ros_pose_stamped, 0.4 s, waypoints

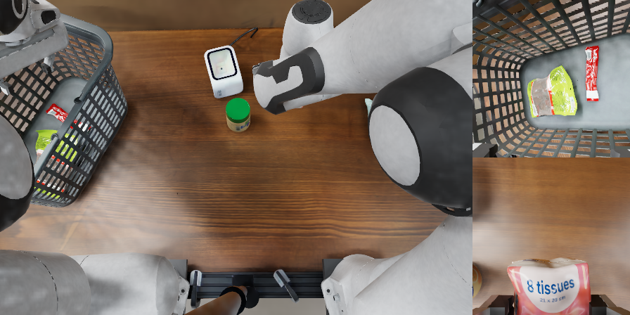R 470 -102 128, 0 -2 -100, 3 -100 2, 49. L 409 466 303, -34 19 -92, 76 -52 -39, 77. Camera 26 26 902, 32 2 -95, 0 -100 -2
right_pose: {position: {x: 0.4704, y: -0.1020, z: 0.1282}, orientation: {x: 1.000, y: 0.013, z: 0.002, w: 0.008}}
right_gripper: {position: 0.0489}
left_pose: {position: {x: 0.4093, y: 0.4656, z: 0.3032}, orientation: {x: -0.866, y: -0.459, z: 0.107, w: 0.169}}
left_gripper: {position: 0.0775}

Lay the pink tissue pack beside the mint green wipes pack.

right_pose: {position: {x: 0.4684, y: -0.2476, z: 0.1165}, orientation: {x: 1.000, y: 0.020, z: 0.001, w: -0.001}}
right_gripper: {position: 0.0446}
left_pose: {position: {x: 0.4127, y: 0.3228, z: 0.3240}, orientation: {x: -0.934, y: -0.325, z: 0.095, w: 0.111}}
left_gripper: {position: 0.0780}
